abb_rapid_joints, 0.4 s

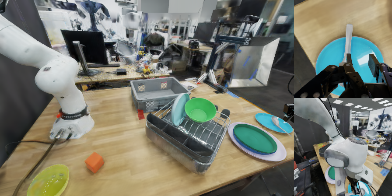R joints -28 29 -7 -127 16 154 -25, 430 -317 97, 0 5 -100, 41 91 4, 33. Camera 187 577 536, 80 -24 -55, -27 -96 2
MoveAbsJ [-28.2,28.7,-7.4,-127.4,15.7,154.1,-25.2], vmax, fine, tool0;
g_MoveTo 33.1;

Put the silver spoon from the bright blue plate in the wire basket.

MoveAbsJ [-27.2,32.6,-8.9,-123.9,14.9,155.7,-22.8], vmax, fine, tool0;
g_MoveTo 33.0;
